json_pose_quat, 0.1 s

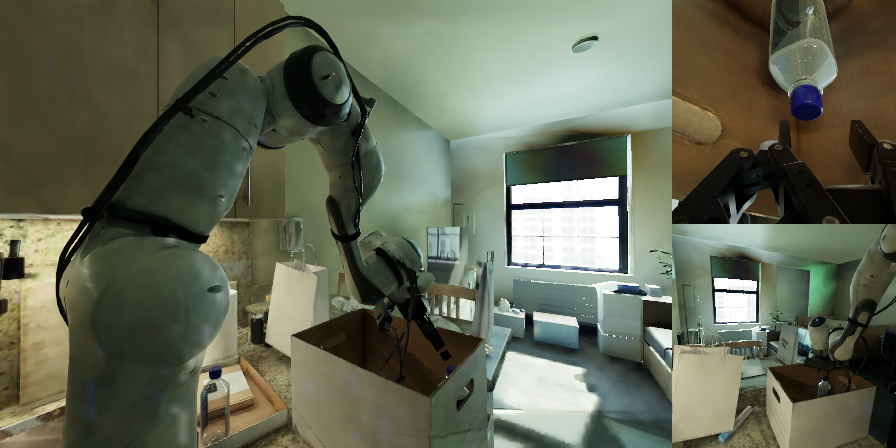R 612 -140 223, 28 -45 -85, 84 55 -1, 48. Camera -105 -336 541, 80 59 1, 59 -80 -1
{"arm": {"position": [0.612, -0.140, 0.223], "rotation": [0.240, 0.457, 0.846, -0.134], "gripper": 0.048}}

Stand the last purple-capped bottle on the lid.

{"arm": {"position": [0.610, -0.140, 0.222], "rotation": [0.238, 0.457, 0.846, -0.135]}}
